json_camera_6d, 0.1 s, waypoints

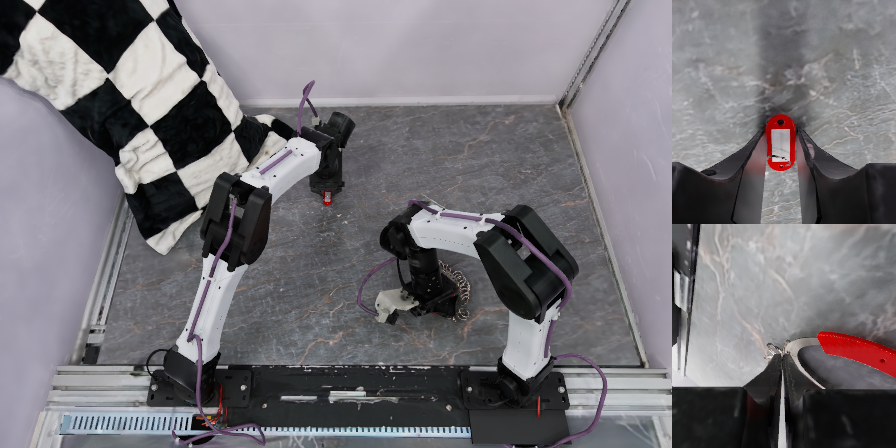R 232 183 964, 23 83 51, -41 -39 82, 2. L -21 -84 1135, 3 11 99, 100 0 -3, 21. Camera 963, -3 -49 -87
{"right": {"position": [0.232, 0.183, 0.964], "rotation": [-0.884, 0.399, -0.244, -0.406, -0.394, 0.824], "gripper": 0.002}, "left": {"position": [-0.021, -0.084, 1.135], "rotation": [0.002, -0.994, 0.106, 1.000, -0.001, -0.031], "gripper": 0.021}}

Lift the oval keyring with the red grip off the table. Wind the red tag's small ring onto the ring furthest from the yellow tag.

{"right": {"position": [0.231, 0.169, 0.949], "rotation": [-0.881, 0.403, -0.248, -0.417, -0.415, 0.808], "gripper": 0.000}, "left": {"position": [-0.026, -0.083, 1.117], "rotation": [-0.009, -0.994, 0.112, 1.000, -0.011, -0.018], "gripper": 0.009}}
